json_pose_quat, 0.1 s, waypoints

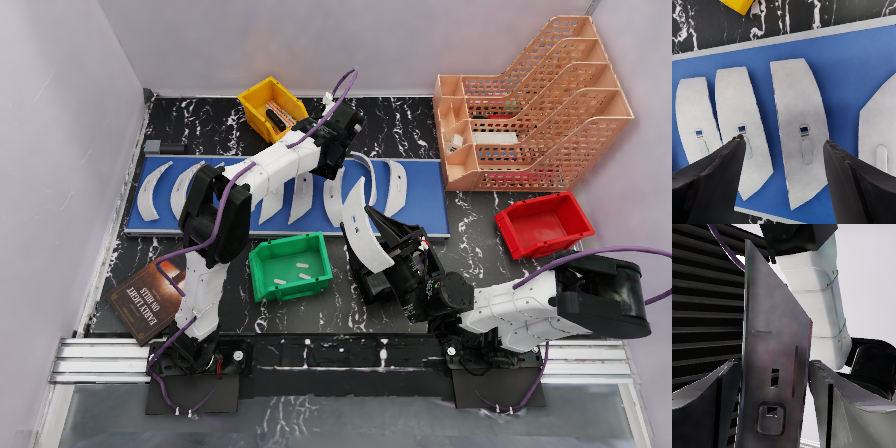R 153 -17 316, 82 48 32, -13 69 -71, 48. L 416 85 122, 64 26 -72, -10 -91 -41, 56. Camera -203 36 946, 49 -2 -87, -2 -100 1
{"right": {"position": [0.153, -0.017, 0.316], "rotation": [0.801, -0.374, 0.449, -0.128], "gripper": 0.048}, "left": {"position": [0.416, 0.085, 0.122], "rotation": [0.180, -0.920, 0.117, -0.326], "gripper": 0.056}}

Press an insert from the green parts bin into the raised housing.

{"right": {"position": [0.154, -0.018, 0.315], "rotation": [0.797, -0.379, 0.452, -0.129], "gripper": 0.006}, "left": {"position": [0.356, 0.096, 0.152], "rotation": [0.090, -0.911, 0.274, -0.294], "gripper": 0.045}}
